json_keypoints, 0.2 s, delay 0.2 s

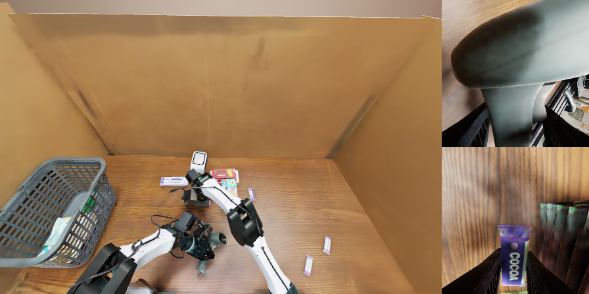R 404 80 48, 15 7 -99, 99 -1 15, 25. L 164 34 63, -12 -65 -75, -38 -67 64, 49. Camera -45 -14 913, 71 0 -71, 1 -100 1
{"right": {"points": [385.2, 71.3, 166.5, 381.4, 80.0, 44.8, 425.7, 79.7, 51.6]}, "left": {"points": [178.0, 111.6, 153.2, 150.8, 10.5, 84.9, 177.3, 57.1, 40.7]}}

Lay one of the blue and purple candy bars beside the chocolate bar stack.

{"right": {"points": [382.2, 65.7, 136.7, 376.4, 66.0, 15.3, 414.9, 66.2, 19.6]}, "left": {"points": [177.9, 111.7, 153.1, 152.1, 12.9, 82.7, 176.0, 54.8, 42.9]}}
